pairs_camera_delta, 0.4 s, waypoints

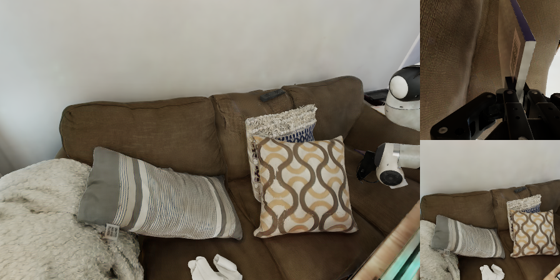R 956 121 1037, 64 -10 76, 18 -95 -27, 10. Camera 947, 5 -82 -57

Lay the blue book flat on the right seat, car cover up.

position x=-2 y=+35 z=+33 rotation rx=+3.0 ry=-1.1 rz=+0.3 grip=-9
